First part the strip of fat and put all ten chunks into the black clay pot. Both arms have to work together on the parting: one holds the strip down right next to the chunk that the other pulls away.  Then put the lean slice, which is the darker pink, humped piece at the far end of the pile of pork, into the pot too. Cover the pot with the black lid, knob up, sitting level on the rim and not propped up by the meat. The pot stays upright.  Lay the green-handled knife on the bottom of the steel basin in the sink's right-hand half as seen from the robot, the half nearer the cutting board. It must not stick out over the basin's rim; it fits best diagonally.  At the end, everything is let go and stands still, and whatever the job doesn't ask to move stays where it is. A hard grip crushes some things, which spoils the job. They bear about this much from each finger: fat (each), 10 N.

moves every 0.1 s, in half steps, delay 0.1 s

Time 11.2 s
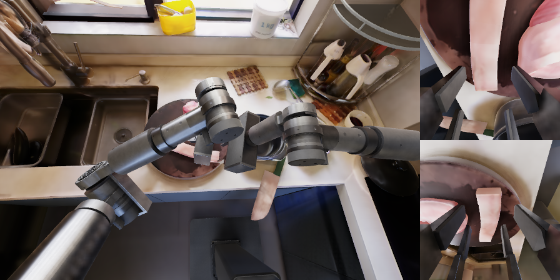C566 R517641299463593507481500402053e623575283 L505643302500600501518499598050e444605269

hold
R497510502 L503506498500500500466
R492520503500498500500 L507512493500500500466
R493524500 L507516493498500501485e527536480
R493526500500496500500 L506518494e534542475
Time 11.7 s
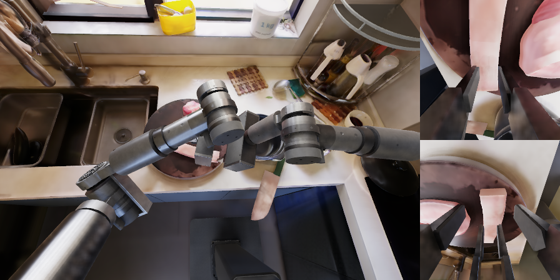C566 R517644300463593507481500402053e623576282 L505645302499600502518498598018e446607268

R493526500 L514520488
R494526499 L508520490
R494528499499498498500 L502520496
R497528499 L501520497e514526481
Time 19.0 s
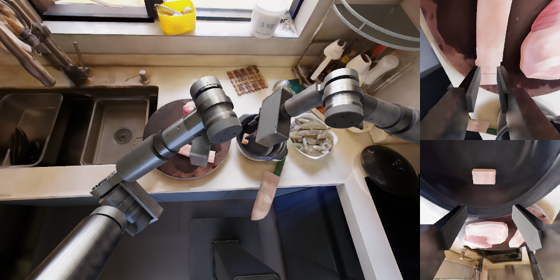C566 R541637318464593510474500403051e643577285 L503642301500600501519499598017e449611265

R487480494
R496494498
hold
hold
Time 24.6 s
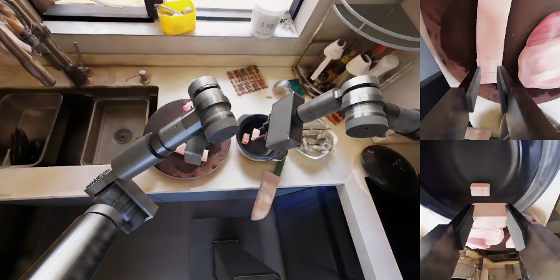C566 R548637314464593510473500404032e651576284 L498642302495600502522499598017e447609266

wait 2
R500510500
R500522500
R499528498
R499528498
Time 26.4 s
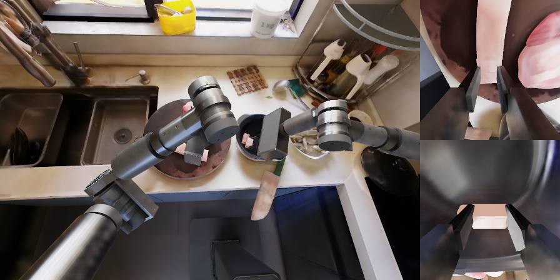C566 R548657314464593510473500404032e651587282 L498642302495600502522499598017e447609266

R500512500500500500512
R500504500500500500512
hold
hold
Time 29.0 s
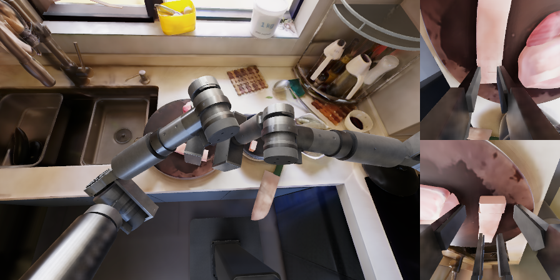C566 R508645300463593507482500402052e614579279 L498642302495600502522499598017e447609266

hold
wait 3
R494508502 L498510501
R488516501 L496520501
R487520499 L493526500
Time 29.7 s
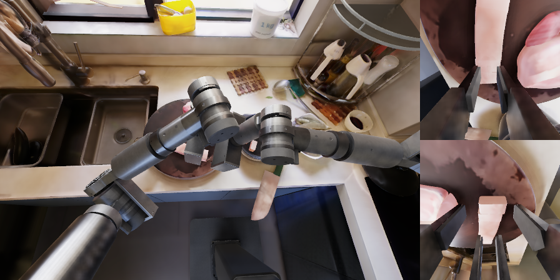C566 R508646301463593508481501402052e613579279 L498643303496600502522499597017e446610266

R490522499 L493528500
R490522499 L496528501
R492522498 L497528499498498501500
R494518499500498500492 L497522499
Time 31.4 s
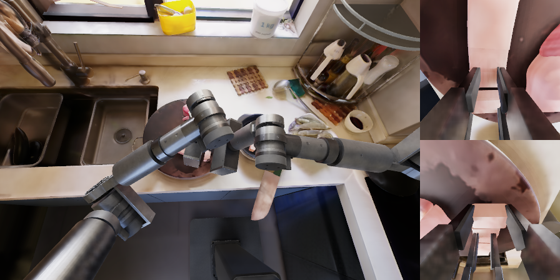C566 R508652299463593507483501401032e614582278 L497651303495600502521499598017e444614263

R510478501
R510478501
R509478503 L502492503
R509476506 L505482504
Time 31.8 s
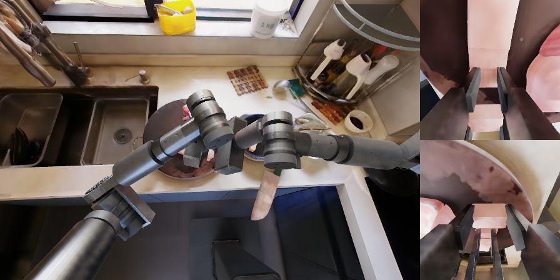C566 R511648299464593507483501401032e616581279 L497651303495600502521499598017e445614263

R511472509500504500500 L503476505
R511468509 L502472503
R511468509501504502500 L485470503502502499500
R511468509501506502500 L469472504502504499500
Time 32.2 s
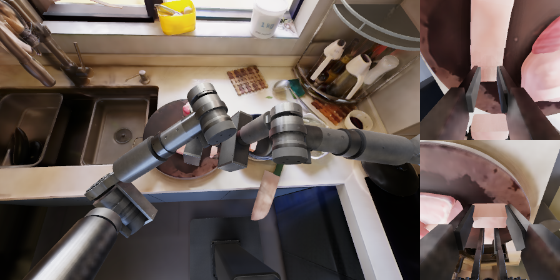C566 R513643301464593508481501402032e618578281 L497647303495600502522499598017e445612264

R510474508 L470476505500504500500
R507476507500504500500 L476480507500504500500
R506486506 L486488504e479484509
R502496503 L495496503e486488507
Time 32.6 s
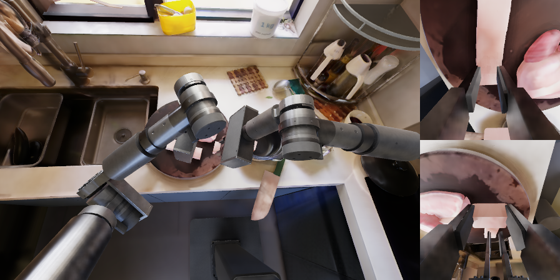C566 R515638302464593509478501403032e620575282 L492642304496600502525500597017e442610265

L497498502
hold
hold
R519500514e517502503
R568502549e558504512
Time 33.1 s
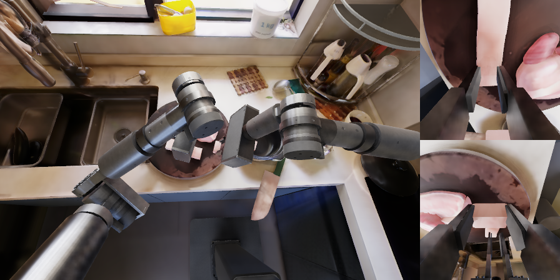C566 R516637303464593509477500403032e623575282 L491642304495600502525499597017e441609266

R624504586500504500500e605506517
R654504599500508500500e629506513
R653502591500508500500e623504505
R609502560500506500500e585502499
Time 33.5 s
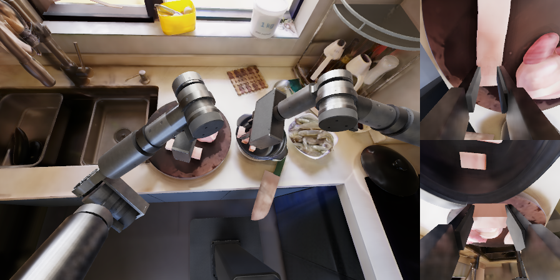C566 R544637321464593510475501403032e641576285 L491642304495600502525499597017e441609266

R549502527e538502499
R512500507
hold
hold
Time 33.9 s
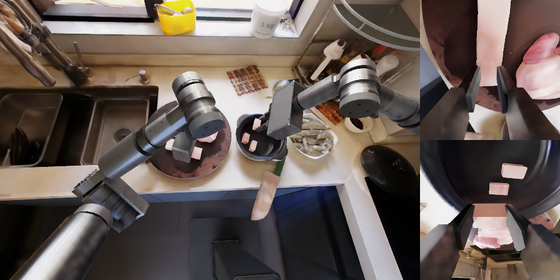C566 R551637324464593510473501404032e650577284 L491642304495600502525499597017e441609266

hold
R500512500
R500522500
R501526497
R500528500
R500528500
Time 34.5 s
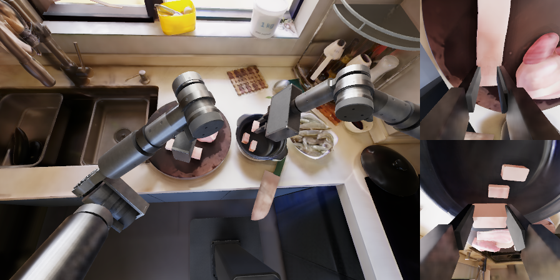C566 R550641324464593510473500404032e650578284 L491642304495600502525499597017e441609266

R502528499
R502528499
R499528498
R499528498
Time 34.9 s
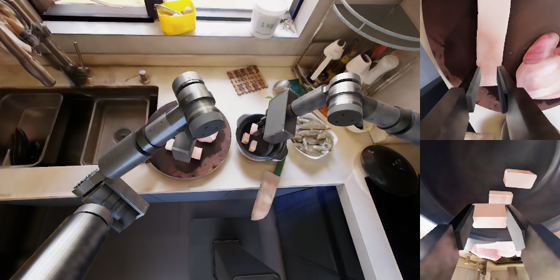C566 R550647324464593510473500404032e650581283 L491642304495600502525499597017e441609266

R502528499
R502526499
R499526498
R499524498
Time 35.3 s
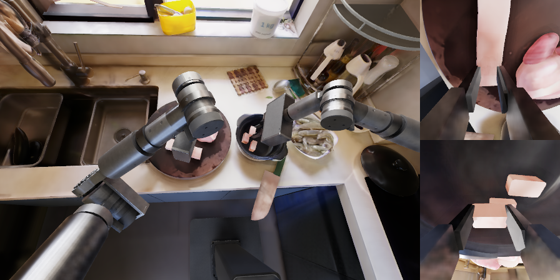C566 R550652324464593510473500404032e650584283 L491642304495600502525499597017e441609266

R501520497
R502512499500500500512
R502504499500500500512
hold
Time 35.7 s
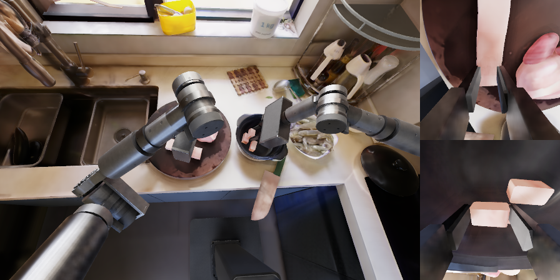C566 R550655324464593510474500404042e649586282 L491642304495600502525499597017e441609266

hold
hold
hold
R500482500
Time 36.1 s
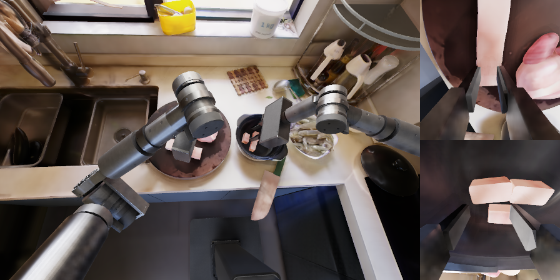C566 R550656324464593510474500404044e649586282 L491642304495600502525499597017e441609266

R500462500
R496430501
R490408499
R467406490
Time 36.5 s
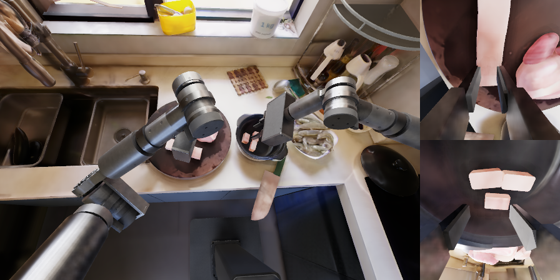C566 R549644323464593510474500403044e648580284 L491642304495600502525499597017e441609266

R449414481
R439420473501498502508
R436422473501498502508
R450440478
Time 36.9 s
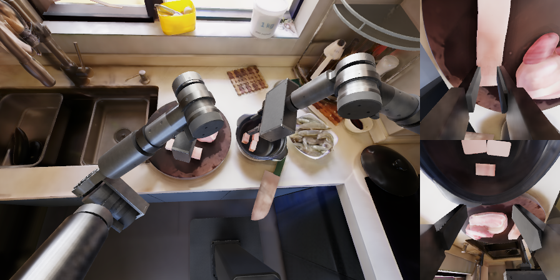C566 R540629319464593510474500403050e642572285 L491642304495600502525499597017e441609266

R464456485
R483478492
R494492499
hold
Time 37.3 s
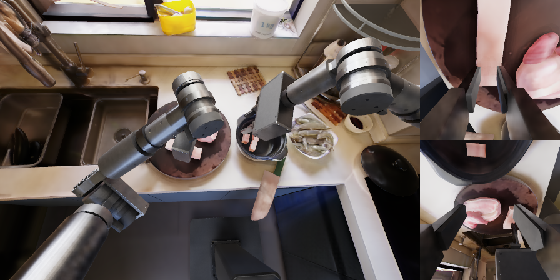C566 R534621316463593510474500403051e635568285 L491642304495600502525499597017e441609266

hold
R461536485500498500500e468516495
R378608449499494503500e402550478
R321652407499488503500e356572456
R352622406499488503500e378558453
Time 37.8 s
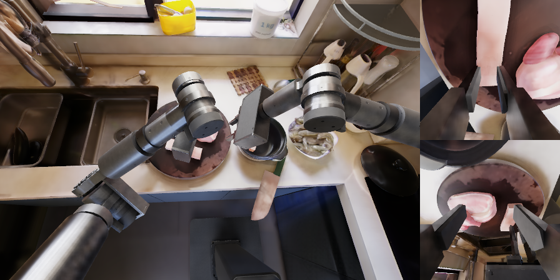C566 R518635311462592510476501403051e626572283 L491642304495600502525499597017e441609266

R432554444498494501500e446526476
R485512481
hold
hold
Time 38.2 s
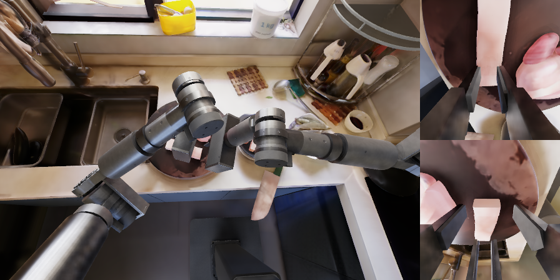C566 R503646300460591508481500402051e611579278 L491642304495600502525499597017e441609266

hold
R493506504 L498510501
R488512508 L496522501
R484516505 L496526501
R485518503500502500500 L496528501
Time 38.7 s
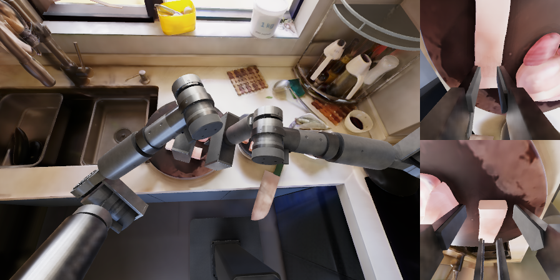C566 R502648303460591508480500402051e610580277 L491645305496600502525499597017e440610265

R487518502 L497526499
R488520503 L496526498
R491518501500502500493 L499524498
R494516499500502500493 L499520498
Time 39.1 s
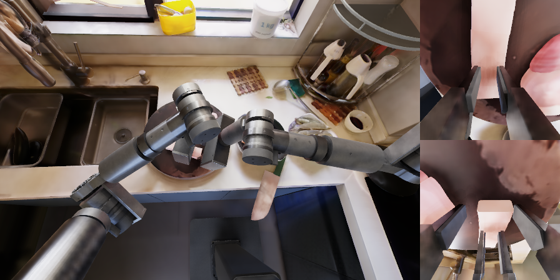C566 R500651303461591509479500402050e607581276 L491649305496600502525499597017e438612264

R499508498500500500483 L499510498
R502502499500500500484
R500502500500500500494
hold
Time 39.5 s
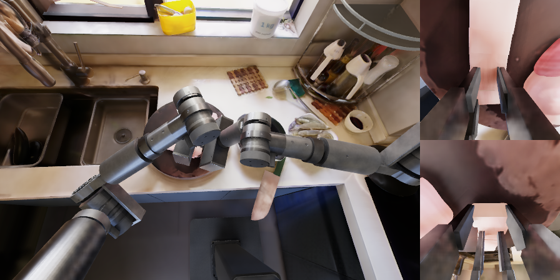C566 R500653303460591509479501402032e606582275 L491651305496600502525499597017e438613263

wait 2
R506500498
R512500497
R519498497
R525496498
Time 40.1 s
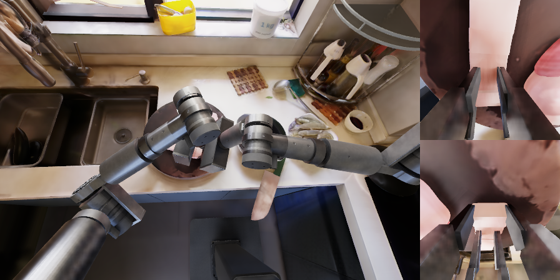C566 R500652302460591509479500402031e608582276 L491651304496600502525499597017e438613263

R523490499
R521484498 Le508508494
R519480497 Le508508494
R519480500
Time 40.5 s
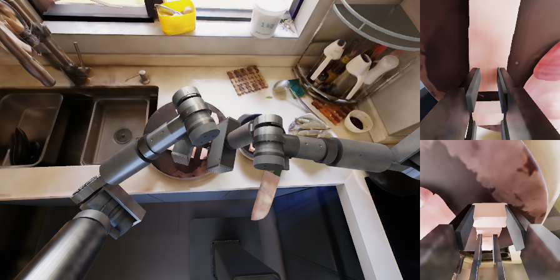C566 R505651301460591509479501402031e613582278 L490651305495600503525499597017e438614263

R516478502 L504492502
R512476504499500498500 L504482507
R513472506498502494500 L503474505
R513468506499502491500 L501472502
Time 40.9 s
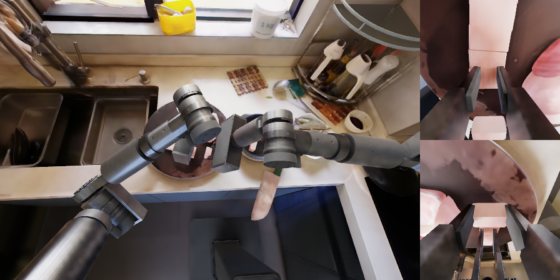C566 R509646301462592508479500402031e615579279 L490650305495600502525499597017e439613263

R511466505499502491500 L489472502500502500500
R511466505499502491500 L476472504500506500500
R508470504499502491500 L474474505502508499500
R507474503499502491500 L478478507e472478509
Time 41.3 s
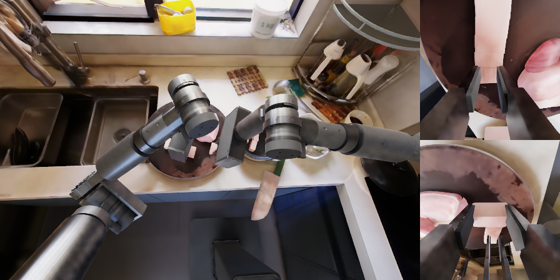C566 R513640302469595508477500403031e614573280 L488644305496600502528500596017e438610265

R503486501 L489488505e481484508
R498494501 L493496504
hold
hold
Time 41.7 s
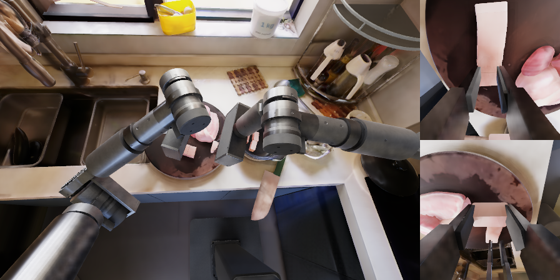C566 R513638303472596508476501403031e613571280 L486642306496600502529499596017e435608266

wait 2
R523500509499502498500e518504505
R584502526497502495500e568514520
R652502541496502493500e624524531
R692502548496504491500e656528526
R689500543499506491500e650524513
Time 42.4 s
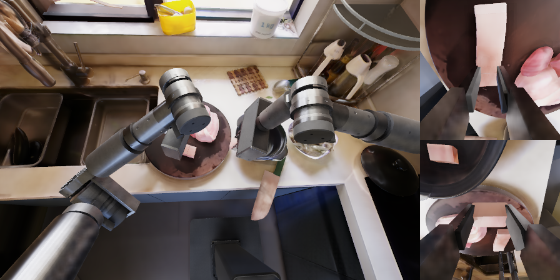C566 R534637307476597506476500403031e627573283 L486642306496600502529499596017e435608266

R632500526500506493500e605516503
R558502512e545506499
R512502504
R501500502
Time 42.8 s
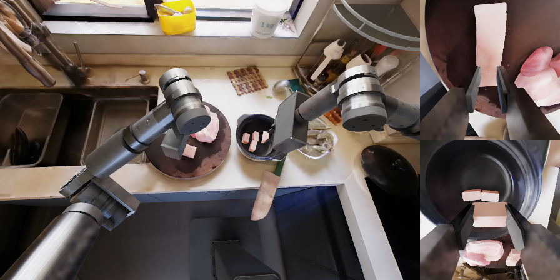C566 R556637312481598506473501404031e645576285 L486642306496600502529499596017e435608266

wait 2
R499512498
R500524500
R502528499
R502526499
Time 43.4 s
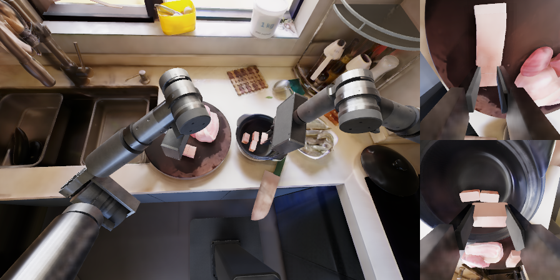C566 R556639312480598506473500404031e646577285 L486642306496600502529499596017e435608266

R502526499
R501528497
R501528497
R502528499
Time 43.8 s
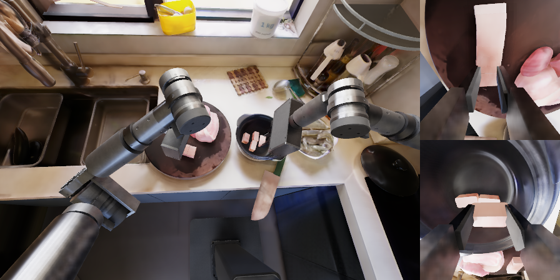C566 R556645312480598506473500404031e646580284 L486642306496600502529499596017e435608266

R500528500
R500528500
R502528499
R501526497
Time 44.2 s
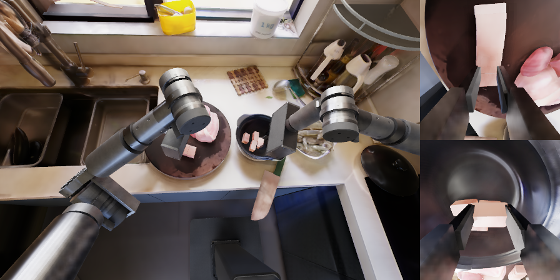C566 R556651312480598506473500404031e646584283 L486642306496600502529499596017e435608266

R501526497
R499528498
R500524500
R502520499
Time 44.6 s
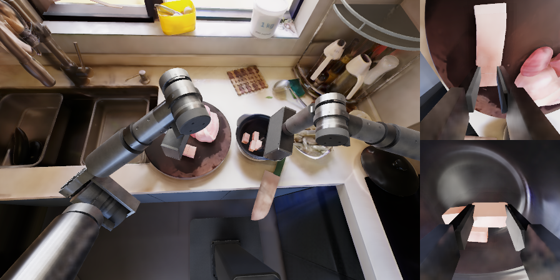C566 R556656312480598506473500404031e646586282 L486642306496600502529499596017e435608266

R502512499500500500513
R501504497500500500513
R500500500
hold
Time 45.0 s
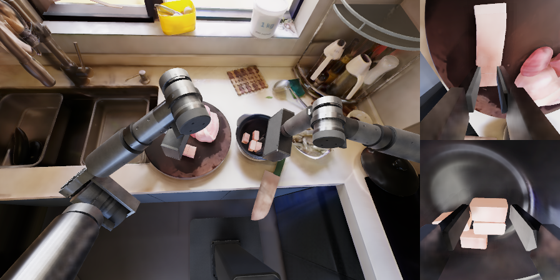C566 R556658312480598506473500404044e646587282 L486642306496600502529499596017e435608266

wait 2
R500478500
R500456500
R493422507
R488400510
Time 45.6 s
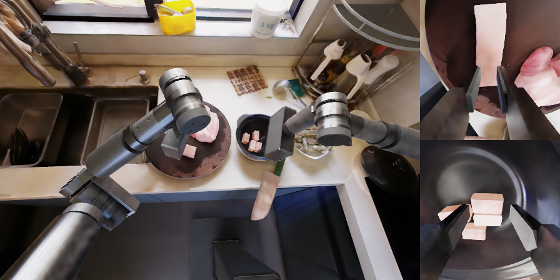C566 R556652311481598505474500404044e645584283 L486642306496600502529499596017e435608266

R461398506502500503500
R440408499
R431414493502498503505
R424414490502498503505
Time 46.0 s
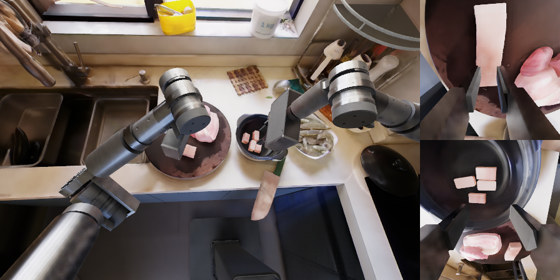C566 R548633312480598506473500404046e638573285 L486642306496600502529499596017e435608266

R424416490502500503500
R423416489
R438434490502498503500
R454452492
